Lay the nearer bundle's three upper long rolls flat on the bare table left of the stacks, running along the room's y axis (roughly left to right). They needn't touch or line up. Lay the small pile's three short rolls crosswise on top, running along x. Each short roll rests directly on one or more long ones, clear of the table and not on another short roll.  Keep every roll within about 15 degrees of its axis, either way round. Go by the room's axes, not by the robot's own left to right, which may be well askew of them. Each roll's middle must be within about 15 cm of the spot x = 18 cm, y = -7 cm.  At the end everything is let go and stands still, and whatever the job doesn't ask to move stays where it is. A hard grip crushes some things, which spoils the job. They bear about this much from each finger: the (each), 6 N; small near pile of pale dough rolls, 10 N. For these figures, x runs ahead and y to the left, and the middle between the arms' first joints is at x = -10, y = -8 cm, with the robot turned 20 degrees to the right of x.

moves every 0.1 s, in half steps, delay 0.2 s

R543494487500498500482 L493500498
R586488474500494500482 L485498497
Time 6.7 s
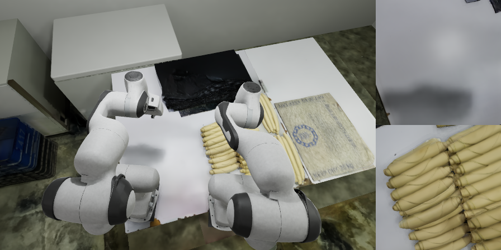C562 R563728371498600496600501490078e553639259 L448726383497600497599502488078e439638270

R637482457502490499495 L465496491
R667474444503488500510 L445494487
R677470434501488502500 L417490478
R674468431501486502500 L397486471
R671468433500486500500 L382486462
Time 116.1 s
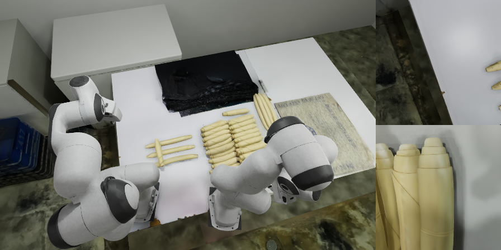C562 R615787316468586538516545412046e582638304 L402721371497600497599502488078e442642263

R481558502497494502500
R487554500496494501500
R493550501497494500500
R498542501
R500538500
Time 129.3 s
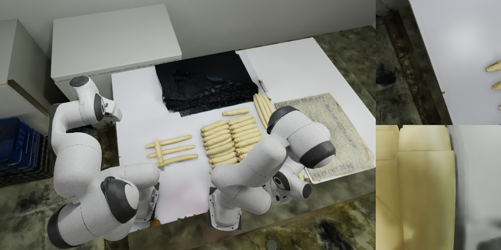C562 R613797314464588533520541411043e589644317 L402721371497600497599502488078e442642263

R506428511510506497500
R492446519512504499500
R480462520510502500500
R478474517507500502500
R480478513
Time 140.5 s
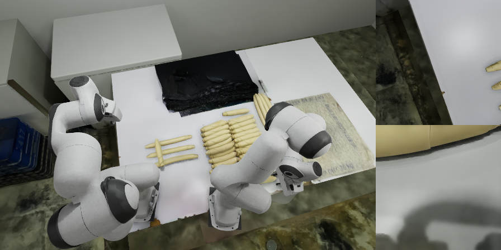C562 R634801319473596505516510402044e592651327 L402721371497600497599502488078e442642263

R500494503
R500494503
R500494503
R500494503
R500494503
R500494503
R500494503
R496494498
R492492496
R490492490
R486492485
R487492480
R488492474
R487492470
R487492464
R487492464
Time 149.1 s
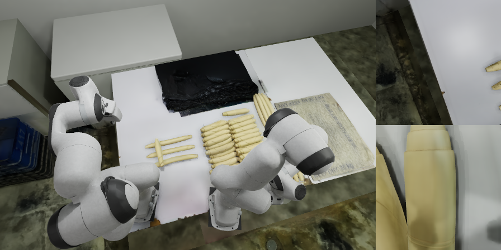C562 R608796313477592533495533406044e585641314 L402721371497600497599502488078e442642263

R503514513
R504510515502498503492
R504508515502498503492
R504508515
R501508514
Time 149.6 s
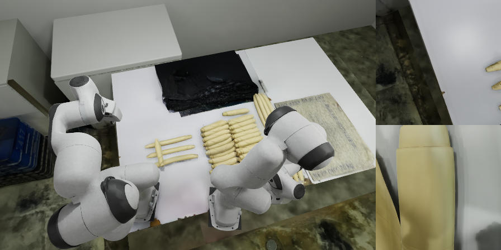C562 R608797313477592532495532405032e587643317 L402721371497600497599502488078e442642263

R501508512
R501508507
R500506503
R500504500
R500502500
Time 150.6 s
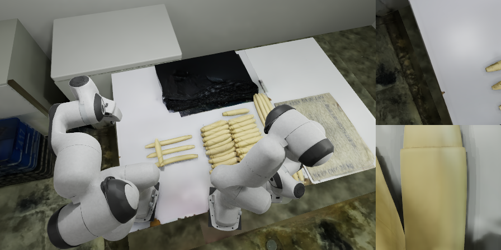C562 R609799315475591533495533406036e588644320 L402721371497600497599502488078e442642263

hold
hold
R500498500502500499495
R500498500502500499495
hold
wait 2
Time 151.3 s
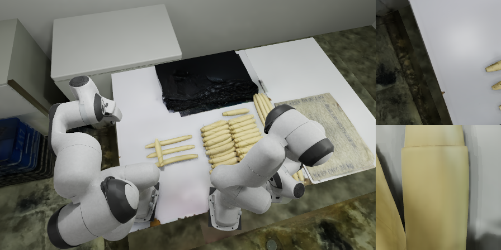C562 R609799316475591533496533406032e588644319 L402721371497600497599502488078e442642263

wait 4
R499484498
R499466498
R499446498
R499428498
R495416506
R490410513503506498500
R485412517506506498500
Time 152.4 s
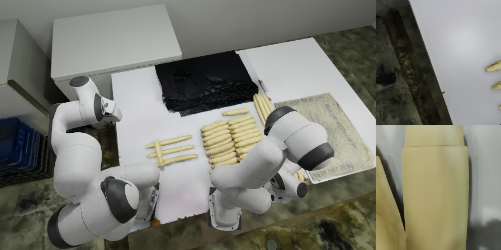C562 R610794313474592530498531405032e584641312 L402721371497600497599502488078e442642263

R482418519508506497500
R484430522509506498500
R490440513506506498500
R490456503502508496500e411486496
R492458503502506499500e406490532
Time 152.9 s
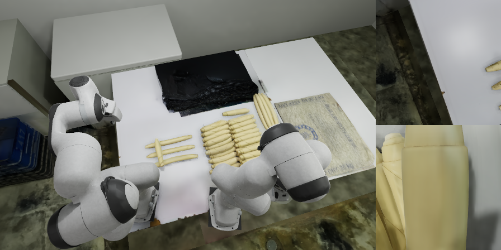C562 R610783316473591532497533406032e572634295 L402721371497600497599502488078e442642263

R487460500499506498500e397496570
R477446516499506498500e335516640
R469426532498506497500e241580744
R473432524496504495500e253582730
R479444509491504495500e275582715
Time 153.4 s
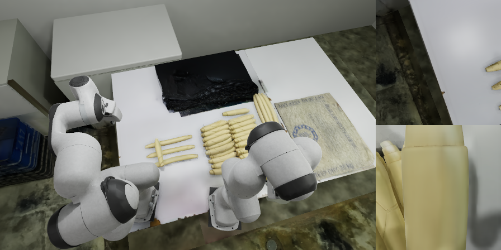C562 R608777321473589537496538407032e557634301 L402721371497600497599502488078e442642263

R480462488485504494500e310582693
R481484469479506496500e356576660
R485498458479506499500e404562615
R491500456482506496500e442540563
R494498469490506497500
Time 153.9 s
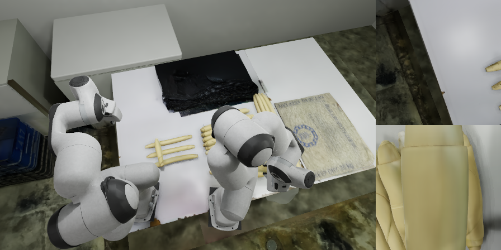C562 R606771325474589537497537407032e539639318 L402721371497600497599502488078e442642263

R494498479494504499500e485506504
R495498481493504501500e494498492
R497498482494504499500e499494486
R497498482494504499500e499492486
R499498486e501492484
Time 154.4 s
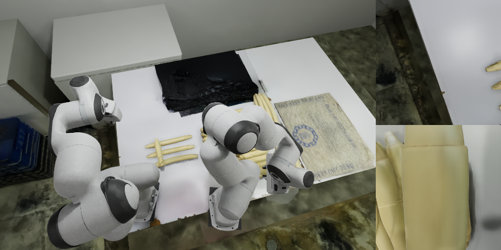C562 R606771323475590535496535406032e533644326 L402721371497600497599502488078e442642263

R500498490e502490483
R499498496e506486478
Re512484473
R496502501e516480472
R496502501e520478470
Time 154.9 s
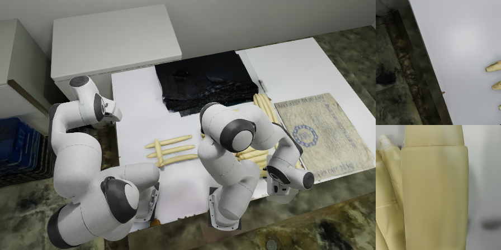C562 R606770321477591534496534406032e531645328 L402721371497600497599502488078e442642263

R497502502e521476468
Re521476468
Re521476468
Re521476468
R491500537500480500500
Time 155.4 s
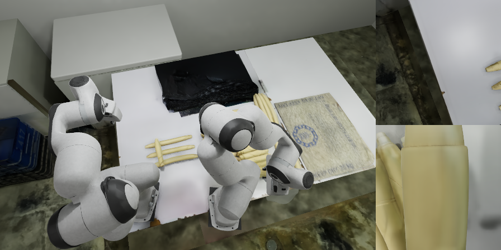C562 R605771321476591533495533406032e530646328 L402721371497600497599502488078e442642263

R481500573498464501500
R467498624498438501500
R458496662499422498500
R446494679499412498500
R436494681500408500500e509478463
R420496671501408502500e520474464
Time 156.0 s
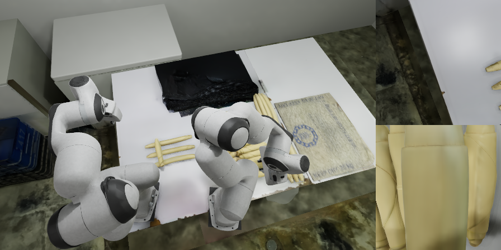C562 R600771338468592521525529408032e525647326 L402721371497600497599502488078e442642263

R409496664504410502500
R389496647505412504500
R372496635507410502500
R351496608507414502500
R333496589508416501500e492480441
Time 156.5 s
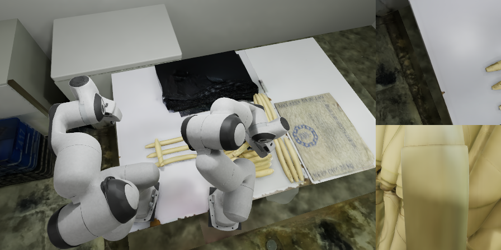C562 R579771366463593494574526437032e518648320 L402721371497600497599502488078e442642263

R320496559508424501500e485480425
R313496536508430501500
R312496512507440502500
R312496496507448502500
R312496489507454502500
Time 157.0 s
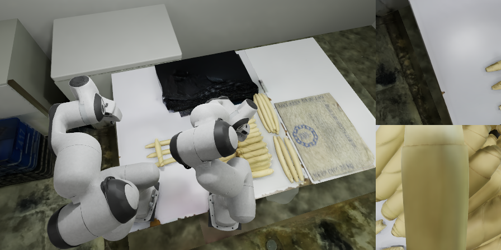C562 R546772373470593478594525475032e511648307 L402721371497600497599502488078e442642263

R308496484508458504500
R305498484508462504500
R304496485509462505500
R302498486509464505500e508494458
R301498488509464505500e502498470
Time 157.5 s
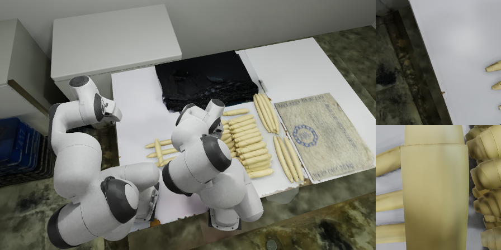C562 R516773367478593470597523500032e507649294 L402721371497600497599502488078e442642263

R316516491508468507500
R330534493507472509500
R374552501507480509500
R414564513506488508500
R452562527508494507500
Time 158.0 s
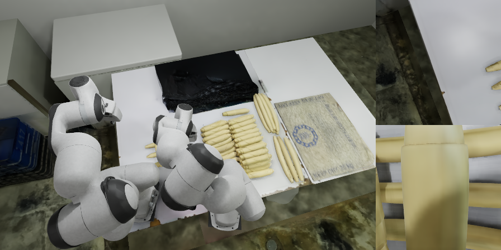C562 R485779359485593467595523521032e502652288 L402721371497600497599502488078e442642263

R473556534508494507500
R480542536509494508500
R477530533509494508500
R472518529509496508500
R467512526507496509500
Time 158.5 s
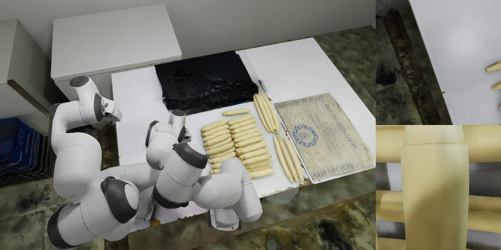C562 R483791359487593466595521522032e495659291 L402721371497600497599502488078e442642263

R467504526509496511500
R468500525509494511500
R468498525509494511500
R468498525509496511500
R468498525509496511500
R468498525509496511500
R468498525509496511500
R468498525509496511500
R468498525509496511500
R468498525509496511500
R468498525509496511500
R468498525509496511500
R468498525509496511500
R468498525509494511508
R468498525509494511508
R468498525509494511506
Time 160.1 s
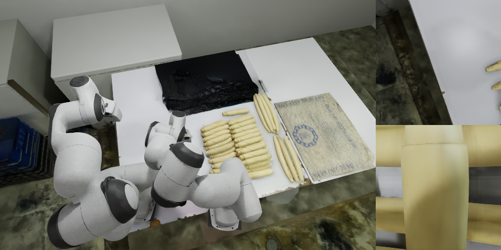C562 R483792360487593466595521521034e493662292 L402721371497600497599502488078e442642263

R474498522508496507500
R482496516505498504500
R491498507
R496498501
hold
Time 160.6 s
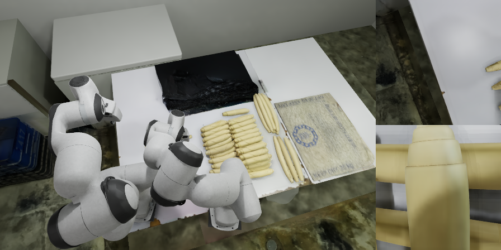C562 R479792363484594469594525524040e493662293 L402721371497600497599502488078e442642263

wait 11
R504484502
R505470506
R509444511
R510420513
R509392505
R508374494493502501500
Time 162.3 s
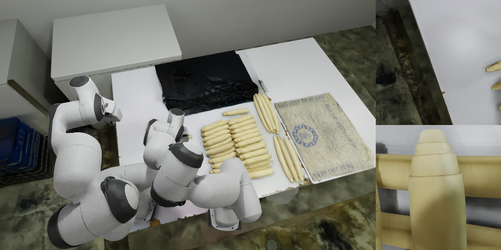C562 R479789366484595472594523526040e495660291 L402721371497600497599502488078e442642263

R507374482491502502500
R509384475490504503500
R512424473490504503500
R516458475488502501500
R518484478489502499500
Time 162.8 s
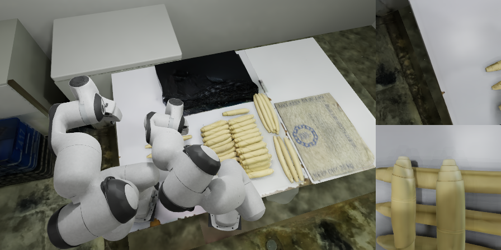C562 R477768367483595473593525526040e504651287 L402721371497600497599502488078e442642263

R521494484490502497500
R520496487492502496500
R517494489492502496500
R513492490493500498500
R507492492
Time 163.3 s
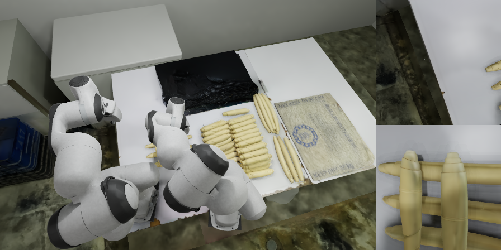C562 R479767366483594471594524525040e507648286 L402721371497600497599502488078e442642263

R501494494
R499496496
hold
hold
hold
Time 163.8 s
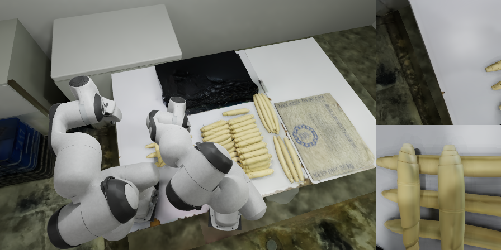C562 R480766365483593468594525524040e509647287 L402721371497600497599502488078e442642263

R500502503
R501502504
R501502504
R501502504
R501502504
R501502504
R539502511502508499500
R578500518502516499500
R628500525501526502500
R662498529501532502500
R678498527501532504500
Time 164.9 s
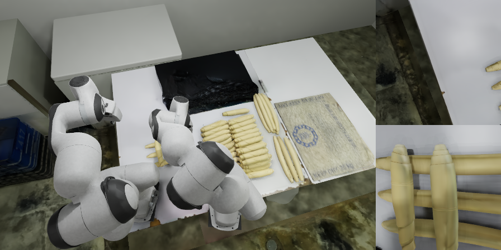C562 R491766368481594470596524515040e511646288 L402721371497600497599502488078e442642263

R681498524501532507500
R676500525502532509500
R676502528502532509500
R676500531502532509500e560472575
R674500532500532510500e579468586
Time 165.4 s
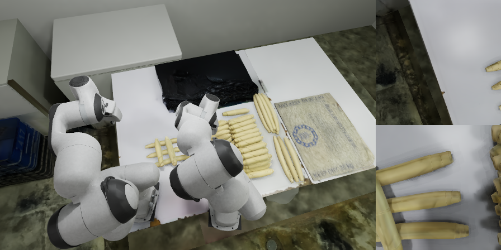C562 R525765373475594476597524493040e516643294 L402721371497600497599502488078e442642263

R673500530503532513500
R670500530502534516500
R670502520505538516500
R671502514505540516500
R668500501508544517500e647468546
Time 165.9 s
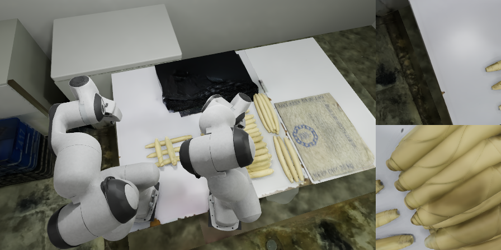C562 R560765375470594482592524469040e528639306 L402721371497600497599502488078e442642263

R667498490511546517500e654470525
R658500466512552519500
R650504445513558517500
R632510413512560516500
R619516385513560513500
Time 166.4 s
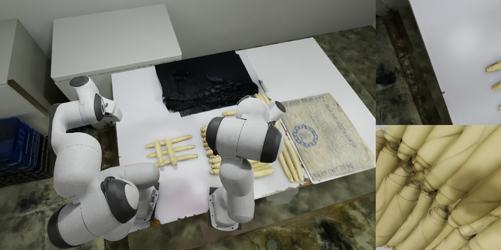C562 R589764370461592496578530445040e544636312 L402721371497600497599502488078e442642263

R595520361513558510500
R579520350513558507500
R568520343514558505500
R566516337514558502500e525494473
R558532346514558499500e552494462
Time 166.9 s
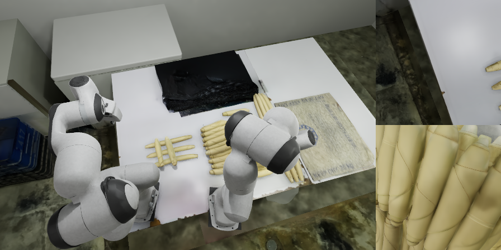C562 R608767345456588516548538421040e555634309 L402721371497600497599502488078e442642263

R551550357516556498500
R521576410513542497500
R499596460513528500500
R485594507511516501500
R482584532510508503500
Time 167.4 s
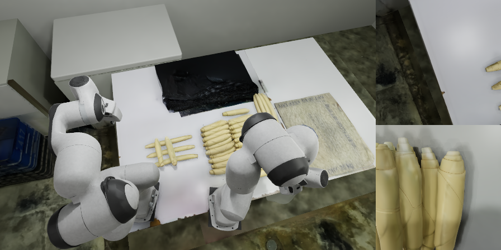C562 R616775319466588532522541411040e565634302 L402721371497600497599502488078e442642263

R490556533510504503500
R498532527510502500500
R509512521509500498500
R515502516506500495500
R518498514505500494500
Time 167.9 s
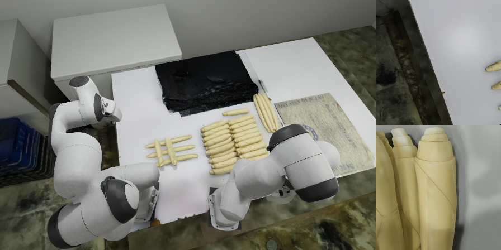C562 R611786321463586535517543412040e581636294 L402721371497600497599502488078e442642263

R517498512505500494500
R514498512506500495500
R509500508
R504500505
R500502500
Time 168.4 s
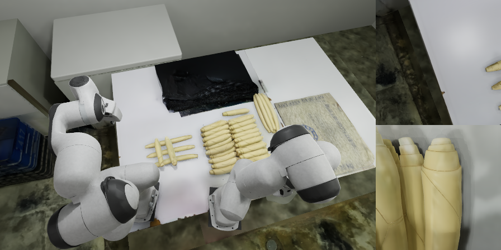C562 R613786323466586537518545412040e582636294 L402721371497600497599502488078e442642263

hold
hold
hold
hold
hold
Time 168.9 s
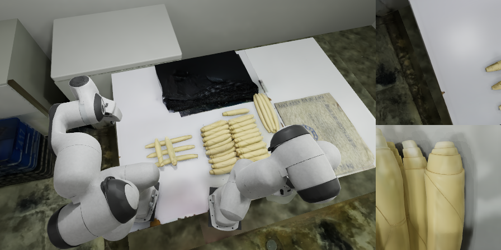C562 R613786323466586537519545413040e582637294 L402721371497600497599502488078e442642263

hold
hold
hold
hold
hold
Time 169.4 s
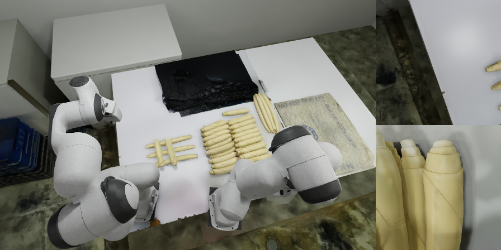C562 R613786323466586538518546413040e583637293 L402721371497600497599502488078e442642263

hold
R492518506
R486536511
R479548516
R473554521
R473548524
R477540523
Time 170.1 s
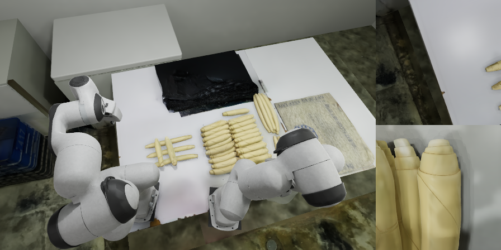C562 R612791323467587537519545413040e589639291 L402721371497600497599502488078e442642263

R486530521
R492522516
R497514512e518510514
R499506508e508504517
R501502504
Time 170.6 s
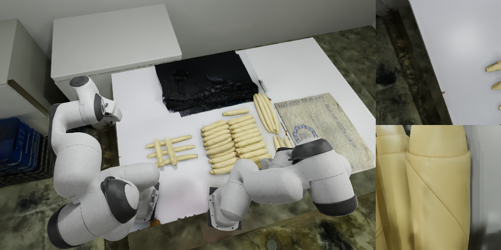C562 R609796326465585539517546413040e599644287 L402721371497600497599502488078e442642263

hold
R503500498496498498495
R503502498496498498495
hold
hold
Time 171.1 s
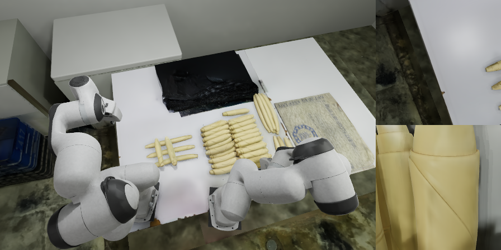C562 R609797327465586538518546413032e600645288 L402721371497600497599502488078e442642263

hold
R500496497
R500496497
R500498497
R500500497
